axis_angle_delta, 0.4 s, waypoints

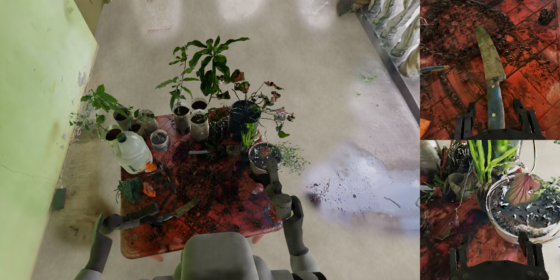R 466 -220 171, 80 14 -58, 17 -99 -1, 72. L 304 259 63, 25 -66 -71, -94 -35 0, 58. Camera 54 24 1228, 49 -1 -87, -4 -100 -1

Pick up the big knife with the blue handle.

left position: 0.2 -1.1 -4.0; rotation: 0.21 -0.34 0.92 0.5; gripper: 5.7
